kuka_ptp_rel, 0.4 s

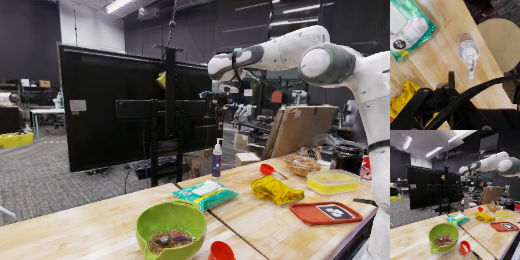R joints -4 22 0 -76 0 97 120, 669 -48 267, -2 0 -100, 82 -57 -2, 62. Camera -16 611 419, 79 -59 -18, -59 -81 3

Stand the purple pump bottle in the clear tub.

PTP_REL {A1 0.28, A2 -0.03, A3 -0.21, A4 -7.67, A5 0.13, A6 7.78, A7 1.67}
GRIP(62.1)
